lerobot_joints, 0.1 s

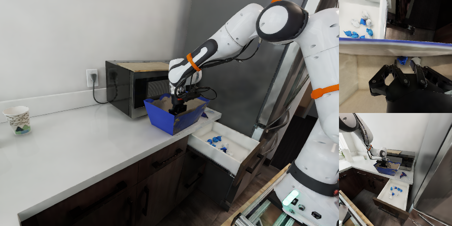R joints 10 33 -1 -104 -1 125 -6, 580 87 52, -22 -6 -97, -26 97 0, 51. Camera -27 661 496, 70 -57 -43, -58 -80 13
{"j1.pos": 9.6, "j2.pos": 33.3, "j3.pos": -1.0, "j4.pos": -104.0, "j5.pos": -0.7, "j6.pos": 125.0, "j7.pos": -6.3, "grip.pos": 58}

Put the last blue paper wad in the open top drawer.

{"j1.pos": 9.5, "j2.pos": 35.1, "j3.pos": -1.0, "j4.pos": -104.7, "j5.pos": -0.6, "j6.pos": 127.3, "j7.pos": -6.2, "grip.pos": 59}
